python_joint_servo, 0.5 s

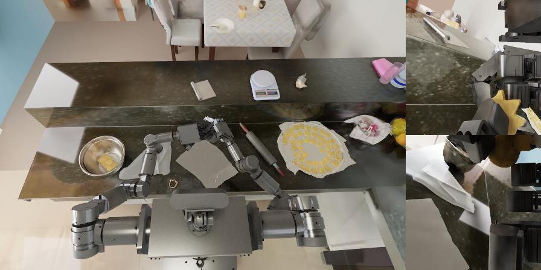R joints -82 92 -138 101 100 22 121, 514 -37 227, -7 89 -46, -100 -4 8, 28, tips -60 -72 132, -66 -110 132, -40 -121 127, -6 -90 63. L joints -122 -105 -93 54 -89 -84 -29, 522 -32 253, 66 -27 -70, 26 -79 55, 5, tips -57 98 111, -55 110 109, -28 125 115, -11 105 33. Camera -102 6 1257, 50 -3 -86, -4 -100 2
right.servo_j([-1.426, 1.610, -2.413, 1.768, 1.752, 0.383, 2.120])
right.gripper.move(0.028)
right.move_thumb(-0.060, -0.072, 0.132)
right.move_index(-0.066, -0.110, 0.132)
right.move_middle(-0.040, -0.121, 0.127)
right.move_ring(-0.006, -0.090, 0.063)
left.servo_j([-2.134, -1.829, -1.632, 0.950, -1.558, -1.459, -0.514])
left.gripper.move(0.005)
left.move_thumb(-0.057, 0.098, 0.111)
left.move_index(-0.055, 0.110, 0.109)
left.move_middle(-0.028, 0.125, 0.115)
left.move_ring(-0.011, 0.105, 0.033)

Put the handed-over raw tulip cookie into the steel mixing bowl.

right.servo_j([-1.417, 1.537, -2.398, 1.806, 1.804, 0.380, 2.119])
right.gripper.move(0.061)
right.move_thumb(-0.059, -0.058, 0.142)
right.move_index(-0.074, -0.124, 0.141)
right.move_middle(-0.049, -0.142, 0.138)
left.servo_j([-2.097, -1.795, -1.636, 1.060, -1.566, -1.476, -0.594])
left.gripper.move(0.004)
left.move_index(-0.055, 0.109, 0.109)
left.move_ring(-0.011, 0.105, 0.032)
